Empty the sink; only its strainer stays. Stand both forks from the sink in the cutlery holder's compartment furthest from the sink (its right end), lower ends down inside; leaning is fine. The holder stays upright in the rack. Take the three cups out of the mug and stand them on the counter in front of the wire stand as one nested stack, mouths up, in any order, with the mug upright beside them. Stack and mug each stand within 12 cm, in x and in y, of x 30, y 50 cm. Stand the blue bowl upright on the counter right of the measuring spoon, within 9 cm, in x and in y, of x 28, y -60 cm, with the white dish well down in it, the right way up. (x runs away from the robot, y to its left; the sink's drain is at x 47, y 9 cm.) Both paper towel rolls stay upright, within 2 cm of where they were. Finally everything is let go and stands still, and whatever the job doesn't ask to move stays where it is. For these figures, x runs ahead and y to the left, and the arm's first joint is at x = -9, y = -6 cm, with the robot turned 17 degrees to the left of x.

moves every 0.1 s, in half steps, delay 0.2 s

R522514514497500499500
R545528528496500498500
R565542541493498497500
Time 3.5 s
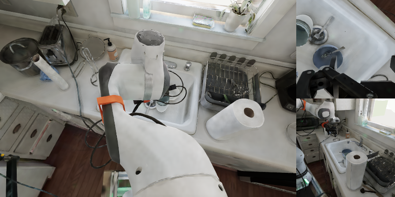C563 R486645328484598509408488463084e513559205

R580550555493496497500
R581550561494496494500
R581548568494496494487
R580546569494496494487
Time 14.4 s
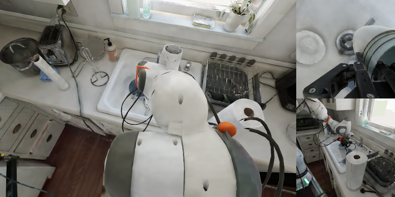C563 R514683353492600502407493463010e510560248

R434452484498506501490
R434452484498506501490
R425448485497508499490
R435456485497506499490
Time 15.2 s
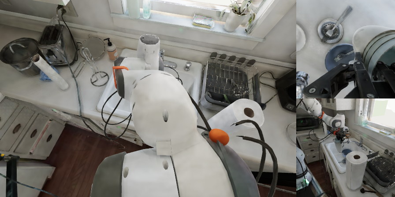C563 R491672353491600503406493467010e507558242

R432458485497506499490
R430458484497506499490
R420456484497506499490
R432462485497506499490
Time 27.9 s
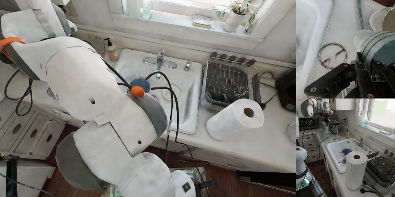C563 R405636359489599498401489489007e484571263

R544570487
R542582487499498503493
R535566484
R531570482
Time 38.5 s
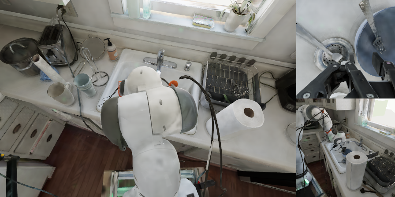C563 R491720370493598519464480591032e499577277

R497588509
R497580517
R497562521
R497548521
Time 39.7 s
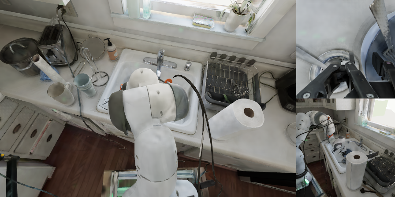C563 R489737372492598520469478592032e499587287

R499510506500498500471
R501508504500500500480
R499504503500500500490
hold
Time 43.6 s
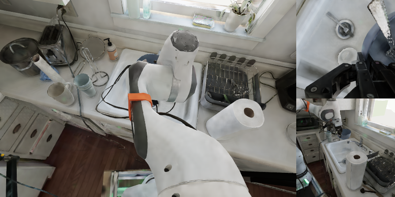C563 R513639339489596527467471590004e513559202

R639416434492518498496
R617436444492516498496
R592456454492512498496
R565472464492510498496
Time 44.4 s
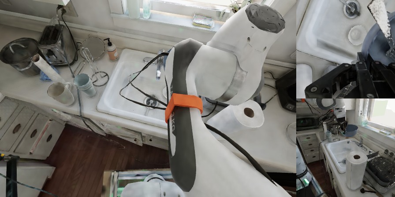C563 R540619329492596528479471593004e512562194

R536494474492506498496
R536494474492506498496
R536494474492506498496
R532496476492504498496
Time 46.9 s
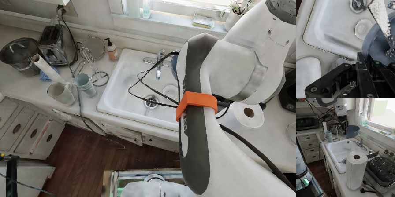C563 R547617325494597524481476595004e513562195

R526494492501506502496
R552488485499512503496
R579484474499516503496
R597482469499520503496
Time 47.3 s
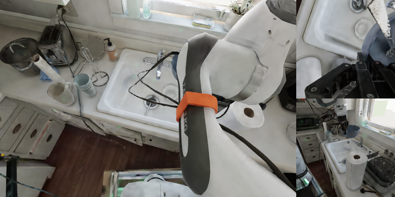C563 R548616324495597524483476595004e513562194

R604482469499520503496
R577488478498514501496
R576490481497514502496
R578492480497514502496
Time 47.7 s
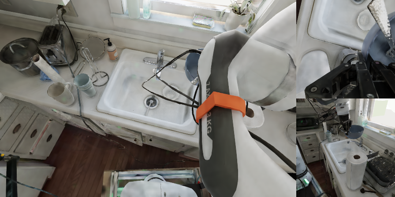C563 R560613320495597525492475597004e513562194

R593490477497516502496
R578494480498512501496
R581494477498512501496
R584494475498512501496
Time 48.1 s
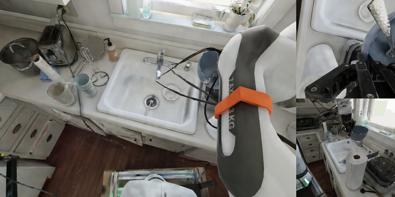C563 R571611317496597524501476597004e513561196

R595494470497514502496
R580496476498512501496
R583496474498512501496
R586498474498512501496
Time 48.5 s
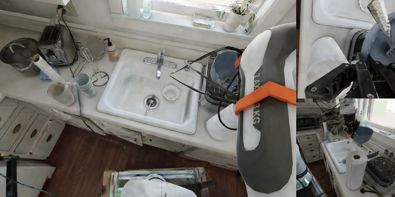C563 R582610313497597524510476597004e514560199

R594500469497512502496
R579500474498508501496
R580504473498510501496
R584506471499510503496
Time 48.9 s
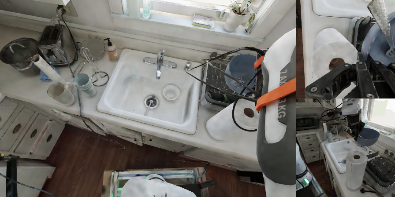C563 R593609309499597524519477595004e515559203

R593508467499512503496
R576506474499508503496
R576510474501510504496
R578514472502510506496
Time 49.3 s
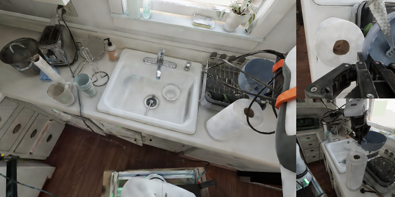C563 R604610304501597522527478594004e517559207

R586518467502512506496
R572516471501508504496
R574524470502510503496
R574528470502510503496
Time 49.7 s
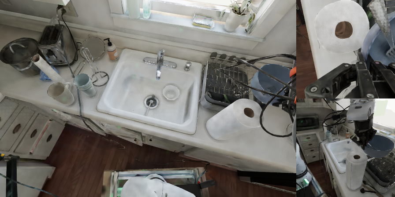C563 R615612299502598521535480592004e519558211

R582536465502512503496
R572530471504508502496
R573538469503510501496
R575544469504510499496
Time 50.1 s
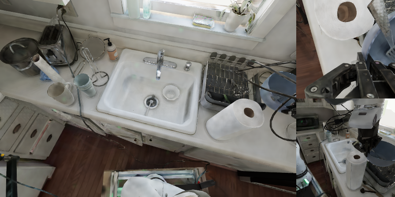C563 R623616294501598519542482589004e521558216

R581554463504512499496
R571546470506508498496
R569552466503508498496
R566558466505508497496
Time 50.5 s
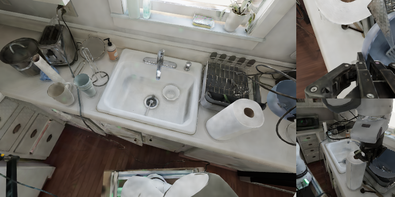C563 R631621289501598518548484586004e523558221

R570568461505510497496
R559558466505508497496
R554568462503508498496
R551576461505506497496
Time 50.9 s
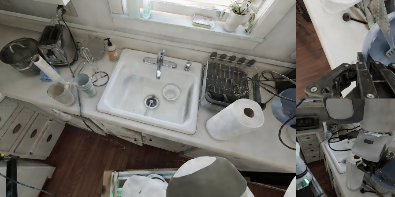C563 R638628284501599517554485583004e526558226

R552586456506508498496
R544574461506506498496
R542578458505506497496
R540582459505506497496
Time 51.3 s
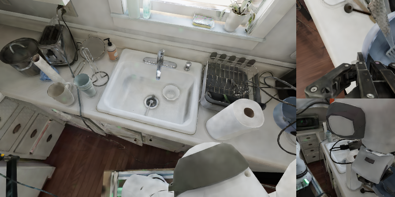C563 R644637279502599516558486580004e528559232

R539592455505506497496
R534578461505504497496
R533584456505506497496
R531586456504506495496
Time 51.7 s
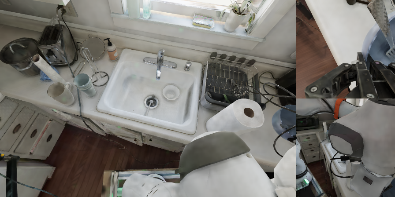C563 R648647275502599515561487578004e531561236

R531596453504506495496
R526580456504504495496
R523584456504504495496
R523588456504504495496
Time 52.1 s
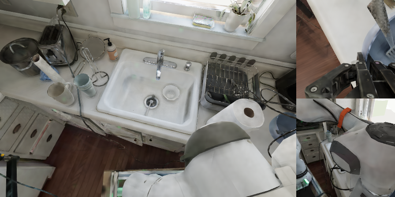C563 R651658271502599514564488576004e534563241

R524598453507504496496
R520582458507504496496
R519586463504504495496
R516584470504502495496
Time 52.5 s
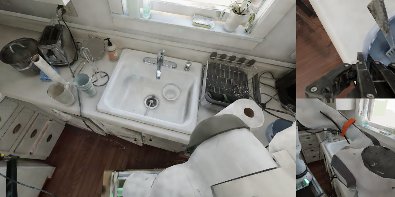C563 R653669267502599513565489575004e538565246

R515582476506502494496
R512564475506500494496
R511558473506500494496
R511548476506500494496
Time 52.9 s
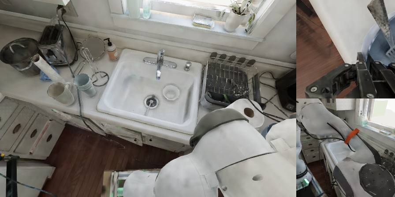C563 R654679265502599513566489574004e541568250

R509544477506500494496
R509538477506500494496
R509534477506500494496
R508532476506502494496
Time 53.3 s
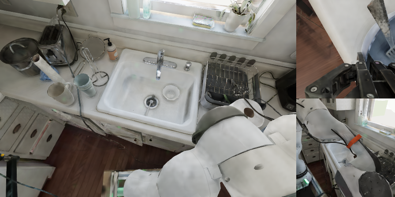C563 R654685265502599513566489574004e544570253

R508532476506502494496
R508528476506502494496
R506528477506500494496
R505530475506500494496
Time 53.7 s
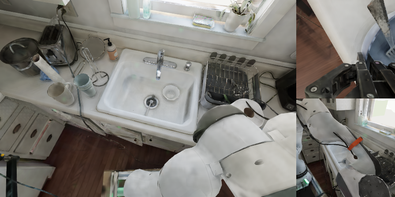C563 R654688265502599513566489574004e545571254

R504530473504500495496
R501530473504500495496
R501528473
R501528473
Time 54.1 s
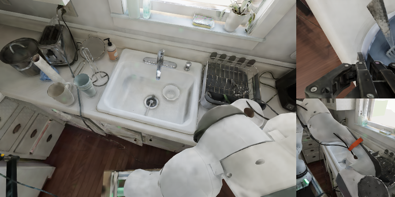C563 R655689265503599514566488574005e545572254

R499528474
R499528474
R497526473502502499523
R494522477500502500523
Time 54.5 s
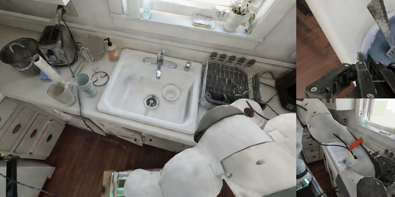C563 R655689265504599515566487574005e546572254

R492520481500502500522
R499508491500500500513
R503496501
R505488504
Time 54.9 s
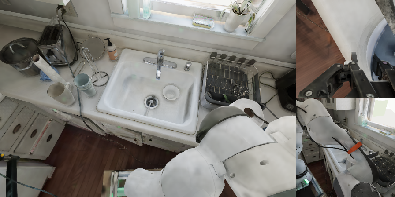C563 R654693262504599514566487574026e547572253

R506488506
R506488506
R506488506
R505488504
R502490503
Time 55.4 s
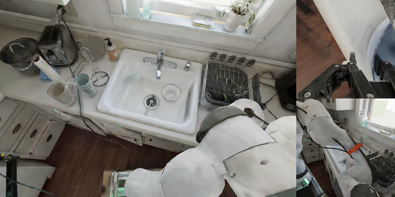C563 R655694262504599514566487574028e547572253

R498494501
R496496501
R494498499
R494500499
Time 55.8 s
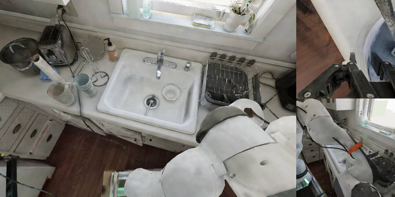C563 R656692262505599515566486574028e547572253

R494500499
R494500499
R494500499
hold
hold
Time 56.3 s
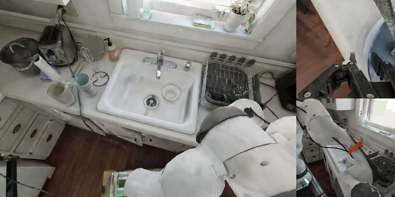C563 R655692262504599515566486574028e547572253

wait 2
R498480497
R498460494
R494422492497496499500
R492392491497492499500
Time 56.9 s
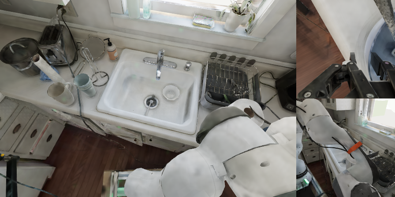C563 R655692262504599515566486574028e546571252

R489386505493480504500
R484392520492470510500
R484412530491462511507
R487432535487456513507
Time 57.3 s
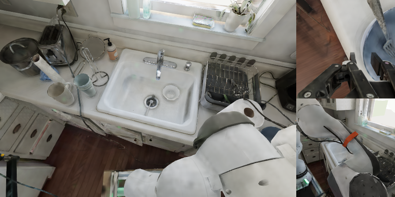C563 R654678260501599515560487579028e542568248

R487454538486450512509
R488466539486448512500
R487482542487448513505
R489492541487448513500
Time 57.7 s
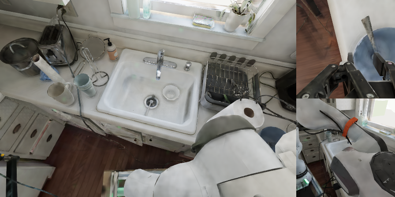C563 R650666266492599513543491590037e540566245

R491508537487452513500
R495520532487458513500
R499528524488464511500
R507526514488474508500
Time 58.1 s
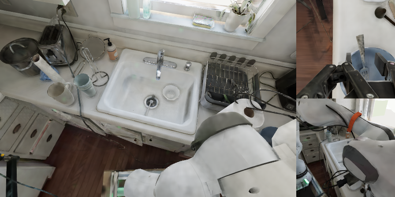C563 R645662273482598509519495598041e541567248

R510528508491482504500
R511526502491488501500
R510528501491490501500
R508528502493492500500
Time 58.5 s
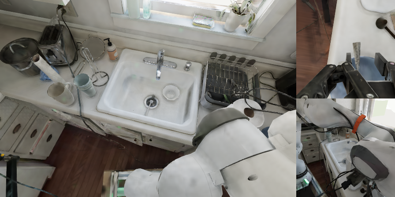C563 R643665276477597505507496600041e544569251

R508530502493492500500
R507530503493492500500
R508526502493494500500
R509524499493496500500
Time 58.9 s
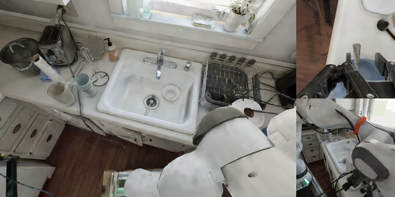C563 R642667276476597504504497600041e544570252

R511520498493498500500
R511518498494498499500
R511516498494498499500
R512516499494498499500
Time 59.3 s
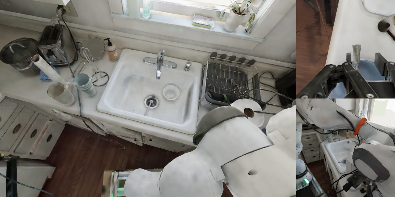C563 R642668276475597503503497600041e545571252

R512514499494498499500
R512510499493498497500
R513504501
R511500502
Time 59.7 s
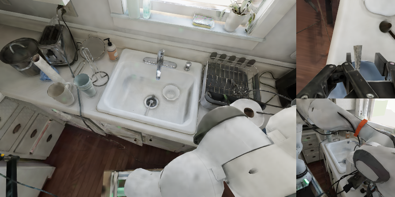C563 R642669276474597502502499600041e545571253

R508498502
R504498499
hold
hold
